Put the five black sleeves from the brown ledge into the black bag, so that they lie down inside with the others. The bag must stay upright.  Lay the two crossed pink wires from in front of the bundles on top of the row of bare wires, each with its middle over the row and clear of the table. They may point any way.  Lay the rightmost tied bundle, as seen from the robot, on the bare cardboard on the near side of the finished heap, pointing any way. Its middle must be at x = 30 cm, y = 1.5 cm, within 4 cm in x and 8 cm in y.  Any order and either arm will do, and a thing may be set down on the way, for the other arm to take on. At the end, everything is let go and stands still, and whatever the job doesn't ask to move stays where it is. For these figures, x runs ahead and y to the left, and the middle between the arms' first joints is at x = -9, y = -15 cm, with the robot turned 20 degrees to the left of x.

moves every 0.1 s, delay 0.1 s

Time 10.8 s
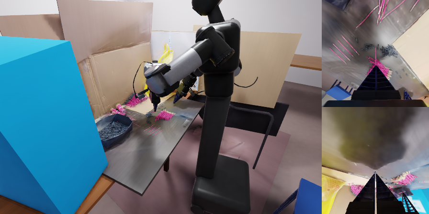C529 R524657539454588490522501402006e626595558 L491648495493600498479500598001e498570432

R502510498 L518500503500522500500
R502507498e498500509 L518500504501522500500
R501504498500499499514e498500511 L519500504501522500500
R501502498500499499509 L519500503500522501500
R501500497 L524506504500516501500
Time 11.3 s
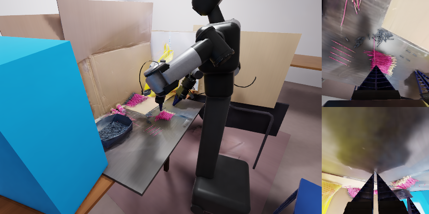C529 R524661538454588490522501403013e624595560 L501648497493600502519500598000e498570433

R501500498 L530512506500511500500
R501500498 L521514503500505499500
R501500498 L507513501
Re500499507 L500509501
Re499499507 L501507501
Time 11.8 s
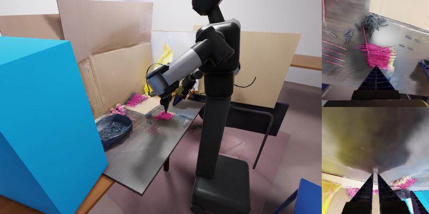C529 R524661538455589490522500402015e624595560 L509653498493600502531500595000e499573435

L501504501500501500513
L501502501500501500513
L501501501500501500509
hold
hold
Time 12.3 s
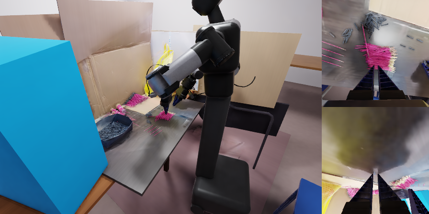C529 R524661538455589490523500403015e624595561 L509654498493600502531500595013e500573435

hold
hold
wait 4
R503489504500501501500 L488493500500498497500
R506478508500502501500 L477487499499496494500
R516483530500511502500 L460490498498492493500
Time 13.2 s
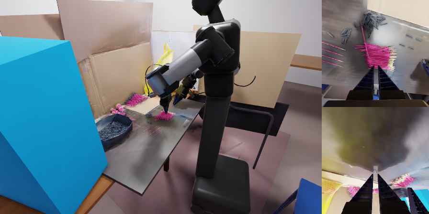C529 R525658538454588490522500402015e626594562 L507652498497600502531499595013e499572435

R523492549500519504500 L455498497497491491500
R529499558501522503500 L454503496497492493500
R526499557501521503500 L460505499498494495500
R519503556501519503500 L479503501499496497500
R514507554501517502500 L492500500
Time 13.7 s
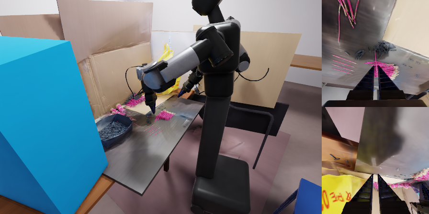C529 R535654562447585506489500401015e640585560 L488652497510600498521500598013e495568439

R509512551501515502500
R504515549500513502500e497504496
R503510529500507501500
R501503512
hold
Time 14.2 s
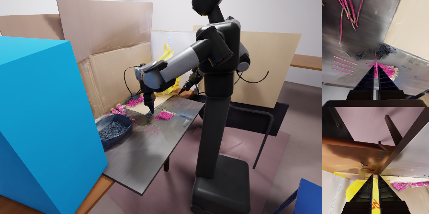C529 R538659582447583517470500405015e642584558 L487652497510599498520500598013e495567440

hold
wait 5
R498507502 L500507500500498498500
R496513505 L500513500499497495500
R495513504 L501514501499497496500
R497512502 L500511501
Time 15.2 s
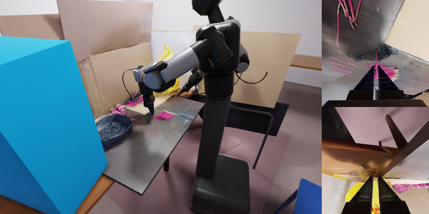C529 R537662584447583517469500405015e641585559 L487655497514599497517500599013e496569441

R498509499 L501509501
R499506499 L502508500
R499502499500500500495 L501504500500500499495
R500501499500500499495 L501502500500500499495
R500501499500500499493 L501501501500500500494
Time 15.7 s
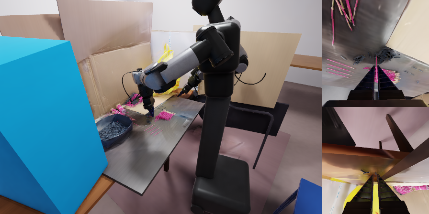C529 R536665585447583517469500405012e639586559 L487658497515599497516500599009e496570443

R500501499500500500494 L501500502501501500495
R500501499500500500495
R500501498
R501501498
hold
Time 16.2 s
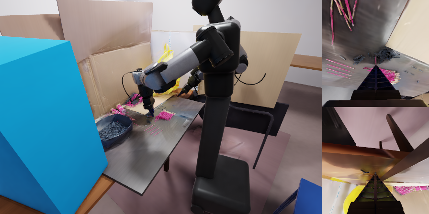C529 R536665585447583518469501405002e639586558 L487658497515599498516500599001e496570442

R506486494500500500504 L506484501501502506504
R512470489 L512468502502504512500
R506476494 L510477502502504508500
R501490500 L505494500500503502500
R499498503 L499501497
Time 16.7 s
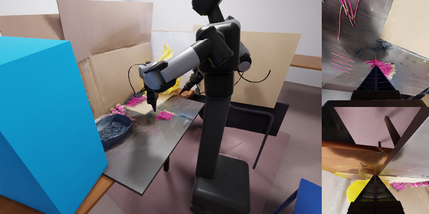C529 R539659581447583517469500405002e643583556 L490650499505600500520499598001e496567438

R499498503 L499501498
R499498503
R499498503
R499498502
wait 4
R498493475500493498507 L511500502502503505507
R497487450499486496500 L522500505503507510500
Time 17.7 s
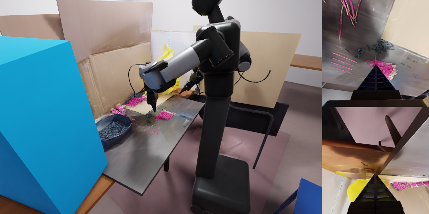C529 R539658580447583517471501404002e642583557 L490651498503600499520500598002e496568438

R482489439498482496500 L531500507504509510500
R469495443499481496500 L531500506503509510500
R457496445499481497500 L520505503502506505500
R455499447499481497500e447532504 L511509502
R459507454499485498500 L500508499
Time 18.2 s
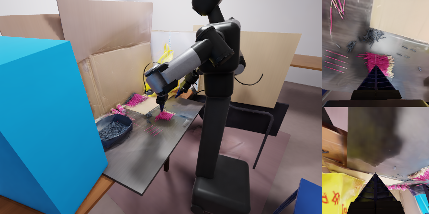C529 R526654553451587500502501400002e631591559 L501652501488599504532499595002e498571436

R465514459499490498500 L501506499
R482516477500495498500 L501503500500500500514
R495513491e490502512 L501502501500500500512
R502511499e497499517 L501501501500500500506
R501507499
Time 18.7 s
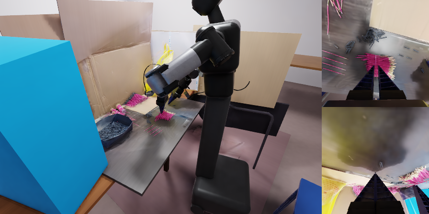C529 R515660541453588494513500401002e616598559 L501654501488599504532500595013e499572436

R500503498500499500514
R501501498500499500509
R501501498
R501501498
R501501498
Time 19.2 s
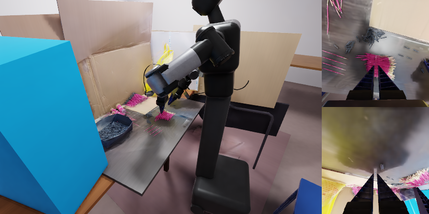C529 R515661541453588494514501401012e616598561 L501654501488599504532500595013e499572436

R501501498
hold
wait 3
R504489503500502500500 L491490497500502499500
R509478507500504500500 L482479494499504499500
R521481525500512500500 L458486488499507499500
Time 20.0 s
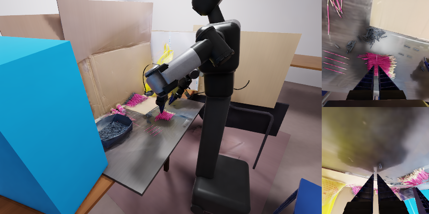C529 R516658541454589494513500401012e618597561 L500652499490599504534500594013e498570435

R532491539500520500500e536485496 L444499483499511497500
R539498545500523499500 L434504477497510497500
R538497544500522499500 L435503479498510497500
R535499547501521499500 L438504480498509497500e496496509
R531501548501519500500 L440506479498507497500e497500516
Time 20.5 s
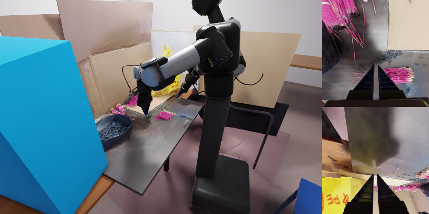C529 R533655560455589510478500402012e634590558 L473651490497600502554500584013e494562434

R526505549501516500504 L451508485499505497500
R521508548500513499500 L456509486499502499500
R518510548500512499500 L476505493
R518510548501512500500 L491501498
R512506529501507500500 L499499502
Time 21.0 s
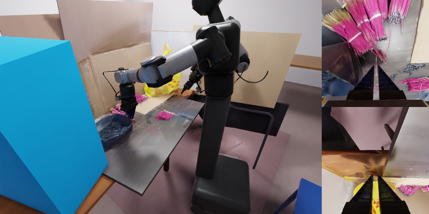C529 R544658583460589520454499411015e641585559 L453655483500600499560500580013e492562442

R505502511 L499499502
Re499502496 L499499502
Re498502496 L499499501
hold
hold
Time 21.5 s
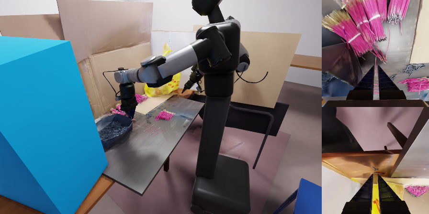C529 R546659588460589522451500413015e641584559 L453655484500600500560500580013e492562442

hold
R498506503 L499506500
R496513504 L500513500
R495514503 L502515499
R497512501 L502514498
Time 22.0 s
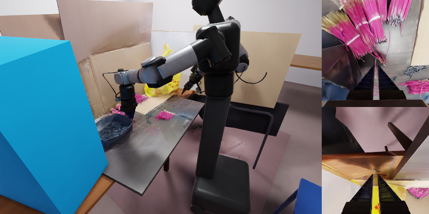C529 R546662589461589523450500413015e640585559 L453658484500600501560499580013e493563443

R498508500 L501510498
R498506499 L501508499
R498503499500500500495 L501505499500500500495
R499501498500500500495 L502503499500500500495
R500501498500500499492 L502503499500500500494
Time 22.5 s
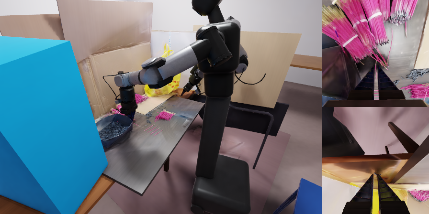C529 R545665590461589523450500413012e639586559 L452661484500600501560499580009e493565445

R500501498500500499494 L503503499499500500495
R500501498500499500495 L503503498
R500501498 L503503497
L502502497
L502502498
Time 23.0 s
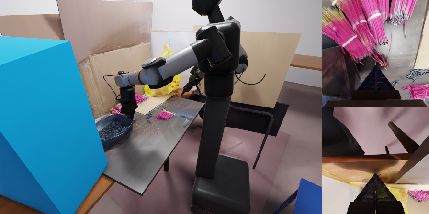C529 R545665590461589523450501413003e639586558 L452661485499600501560500580001e493565444

L503503498
R506486494499500500504 L509488503
R511470489 L514474508
R506475495 L508480509
R500490501 L502493505
R499497503
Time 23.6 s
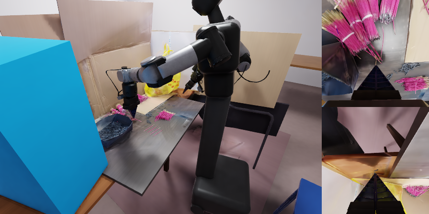C529 R548659586461589522451500413003e643583557 L456654487500600500561500580001e493562442

R499498503
R499498503
R499498503
R499498502
R499498501
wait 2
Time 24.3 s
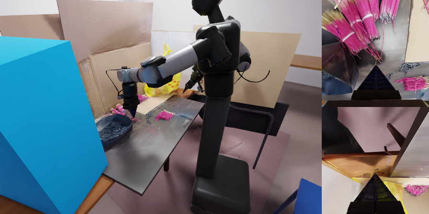C529 R548658587461589522450500413003e643583557 L456654487500600500560500580001e493562441

hold
R491496480500495500508 L517492508500499500500
R483492459500490500500 L533483515500497500500
R475490447499486501500 L544484522501496500500
R474491448500484501500 L546489522501493500500
R472494449500482501500 L549494522500490500500
R471497450499480501500 L550497522500488500500
